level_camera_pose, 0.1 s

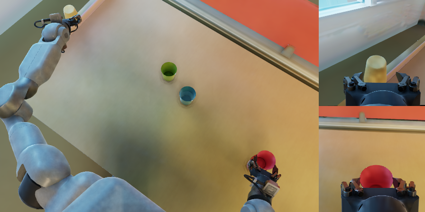R 416 1152 173, 36 66 66, 87 0 -49, 75. L -429 1179 869, -8 60 80, 99 -6 14, 80. Camera 1322, 0 94 33, 100 0 0
R604788293536566566587500451075 L393795467492560580599494514080

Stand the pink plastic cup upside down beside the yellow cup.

R603779296535565568587505451058 L398792462498562578598486513080
